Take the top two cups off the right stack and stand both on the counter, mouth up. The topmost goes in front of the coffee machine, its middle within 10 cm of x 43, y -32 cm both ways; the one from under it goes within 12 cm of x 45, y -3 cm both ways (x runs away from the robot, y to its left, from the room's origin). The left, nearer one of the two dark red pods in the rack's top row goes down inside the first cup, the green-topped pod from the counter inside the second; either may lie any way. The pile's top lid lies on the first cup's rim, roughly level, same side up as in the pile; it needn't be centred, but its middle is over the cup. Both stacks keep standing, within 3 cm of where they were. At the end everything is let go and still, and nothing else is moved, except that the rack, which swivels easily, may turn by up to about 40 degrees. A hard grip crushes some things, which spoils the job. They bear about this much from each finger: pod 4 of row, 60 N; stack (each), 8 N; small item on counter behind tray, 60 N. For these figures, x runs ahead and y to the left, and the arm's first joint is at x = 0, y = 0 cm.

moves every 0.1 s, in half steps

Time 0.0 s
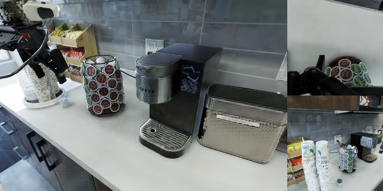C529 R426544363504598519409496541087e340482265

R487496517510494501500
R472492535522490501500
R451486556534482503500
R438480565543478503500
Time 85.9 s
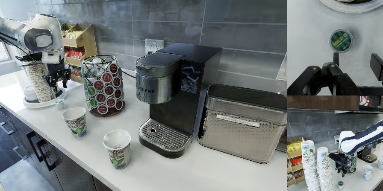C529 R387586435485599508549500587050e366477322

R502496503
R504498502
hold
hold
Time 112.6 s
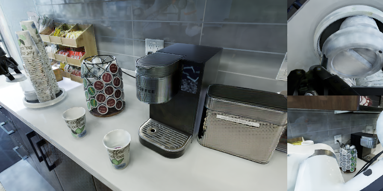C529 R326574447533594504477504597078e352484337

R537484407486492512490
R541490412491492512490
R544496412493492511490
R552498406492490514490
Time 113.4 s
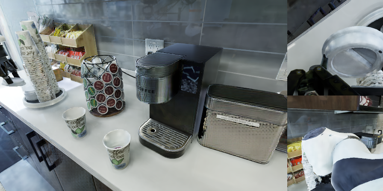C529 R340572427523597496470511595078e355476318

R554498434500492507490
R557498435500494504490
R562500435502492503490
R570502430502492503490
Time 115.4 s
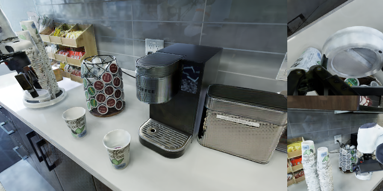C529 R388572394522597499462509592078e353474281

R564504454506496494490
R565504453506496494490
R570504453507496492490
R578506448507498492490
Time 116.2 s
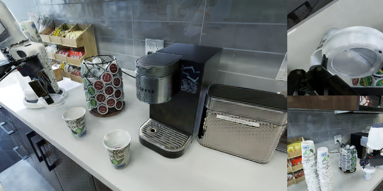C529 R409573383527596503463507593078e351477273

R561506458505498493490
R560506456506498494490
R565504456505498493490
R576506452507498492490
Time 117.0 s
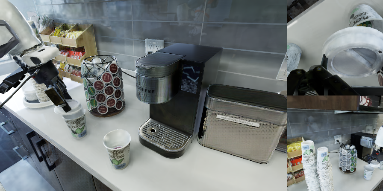C529 R430573372532595507465505594078e349478269

R556506461505498493490
R558506460505498493490
R563506461505496493490
R574508455505498493490
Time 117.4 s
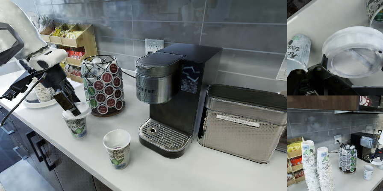C529 R440573366534593509466503594078e349478269

R558508464504498495490
R559510466503498494490
R566512467505498493490
R573512463505498493490
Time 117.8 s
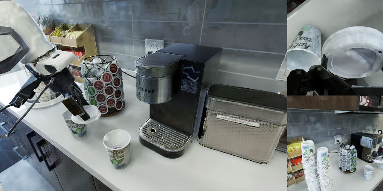C529 R450573360537592512467501594078e349478270

R563512469503498494490
R556510473501498495490e511492524
R551506480501498495490
R547504482501498495490
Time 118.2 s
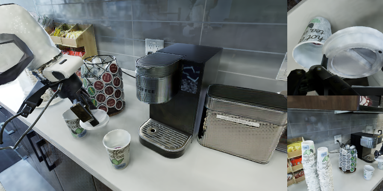C529 R458574355539591513468500595078e350477272

R544504484
R537504488
R532502491500498496490
R528502493
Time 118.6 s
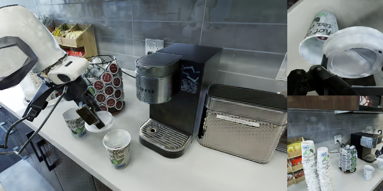C529 R462575353540591514468499595078e352477273

R527502494
R526502492
R526502492
R522502494
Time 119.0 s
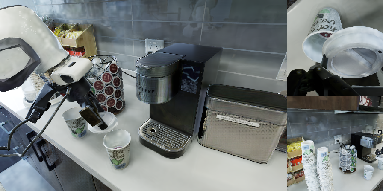C529 R465575352540591514468500595078e353476274

R517502497
R512502500
R510502501
R508502502
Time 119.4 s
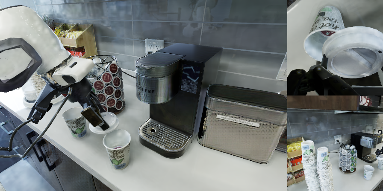C529 R466575351540590514468500595078e353476275

R507502500
R505502501
hold
hold
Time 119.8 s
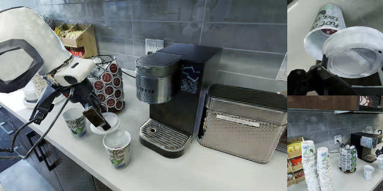C529 R467575351541590514467500594078e354476275

hold
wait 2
R517508486
R532514475
R533514474
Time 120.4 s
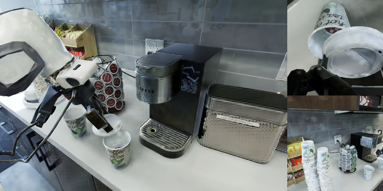C529 R469576349541590514467500594078e355476276

R534516476
R533516481
R529516483
R525514488
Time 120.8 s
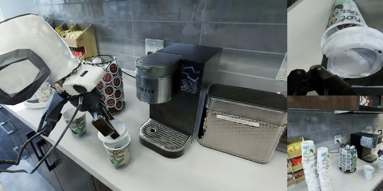C529 R474578345541590514467501594078e358475277

R518512494
R511512498
R506516503
R502518503
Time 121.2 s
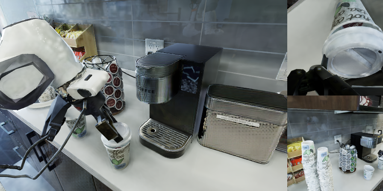C529 R476580344542590513467501594077e360475279

R502520503
R500520504
R498516504
R496510505
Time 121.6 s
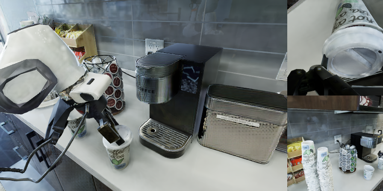C529 R477582343542590513467502594077e361474281

R496506505
R494502506
R494502506
R494502506
R495502503
R495502503
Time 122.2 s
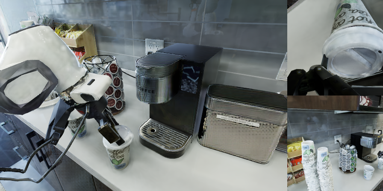C529 R477583344541590513467501594077e362474281

R495502503
R497502502
R496502500
hold
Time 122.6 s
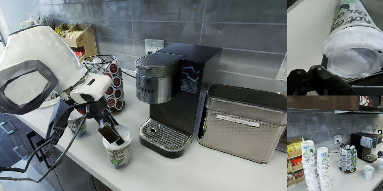C529 R477583344541590514467501594077e362474281

hold
hold
hold
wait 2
R500498500502500499514
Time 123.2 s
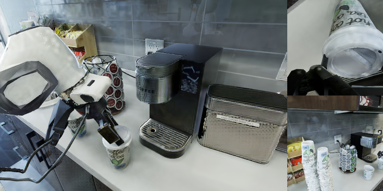C529 R477583344541590514467500594077e362474281

R500498500502500499510
R499498498502500499510
R499498498500500500506
hold
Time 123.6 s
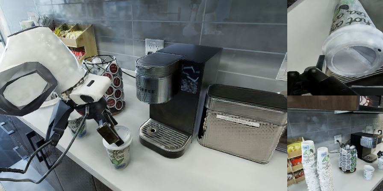C529 R477583344541590515467500594087e362474281

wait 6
R498476497
R496452498
R484420493
R474396492
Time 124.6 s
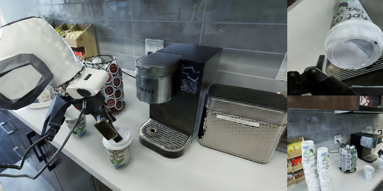C529 R476577344541590515467500594087e358475276

R462384487
R455380482
R465414483
R480448489
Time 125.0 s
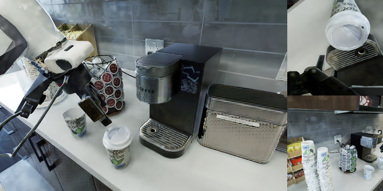C529 R470562342541590516466499594087e349479267

R492478493
R498496497
hold
hold
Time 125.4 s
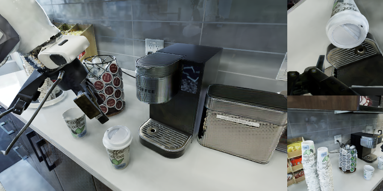C529 R469560342541590516466499594087e347480265

hold
R504500500
R506500499
R507498500
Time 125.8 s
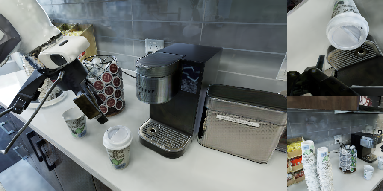C529 R469561341541590515466500594087e347480265

R507496500
R505496501
hold
hold
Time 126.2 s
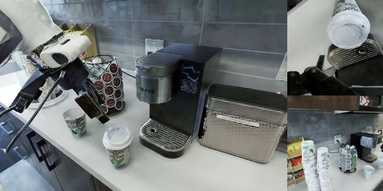C529 R470560341541590514467500594087e347480266

hold
hold
hold
hold
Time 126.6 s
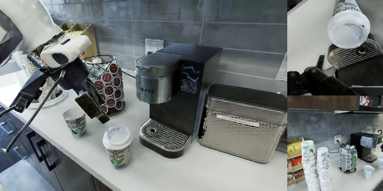C529 R470560341541590514467500594087e347480266

hold
hold
hold
hold
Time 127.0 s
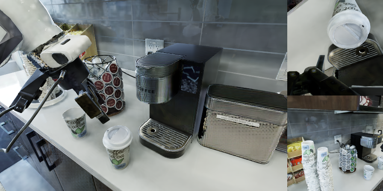C529 R470560341541590514467500594087e347480266

hold
hold
hold
hold
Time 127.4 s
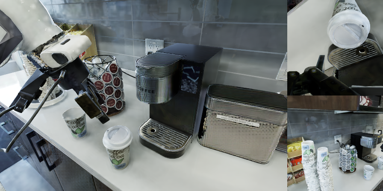C529 R470560341541590514467500594087e347480266

done
